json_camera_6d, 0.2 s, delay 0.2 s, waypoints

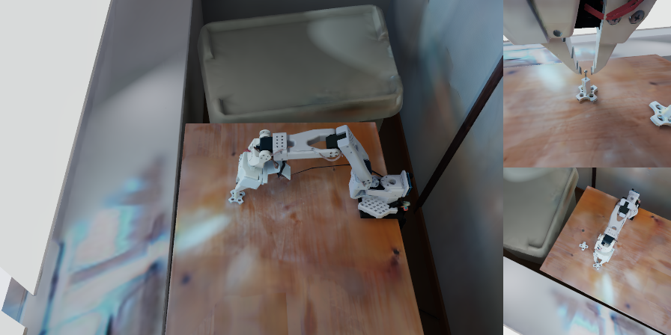R -30 34 1026, -37 53 76, 5 -81 58, 14. Camera 915, 0 -58 -82
{"arm": {"position": [-0.030, 0.034, 1.026], "rotation": [-0.926, -0.257, -0.277, 0.051, -0.810, 0.584], "gripper": 0.014}}

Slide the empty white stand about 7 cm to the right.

{"arm": {"position": [-0.004, -0.026, 1.047], "rotation": [-0.929, -0.291, -0.231, 0.124, -0.829, 0.545], "gripper": 0.021}}
